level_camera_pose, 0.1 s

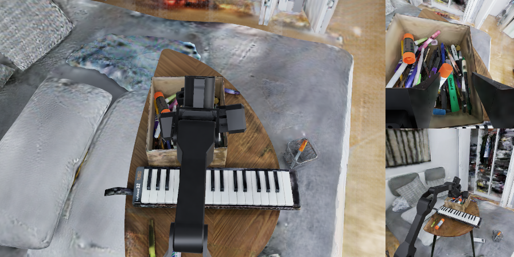R 26 666 473, 12 72 68, 99 -17 1, 50. Camera 802, -1 83 56, 100 1 0
R507667368512572568599483501050

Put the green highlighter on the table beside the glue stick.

R508668372512572568598482502050
